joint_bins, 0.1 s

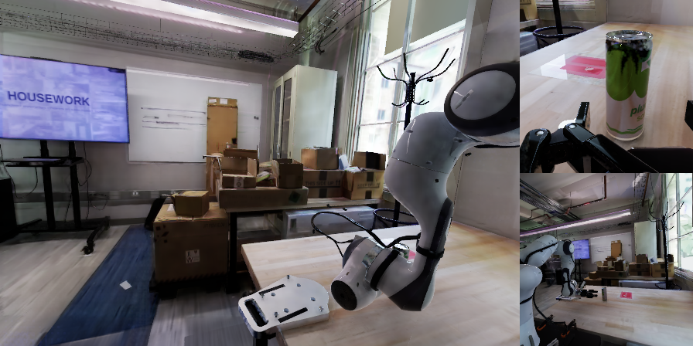R joints 4 48 8 -119 -102 95 -17, 561 -134 83, 36 -92 -13, -93 -36 1, 87. Camera 68 525 488, 94 -31 -15, -31 -95 4

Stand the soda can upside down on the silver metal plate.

126 130 125 131 124 131 127 255
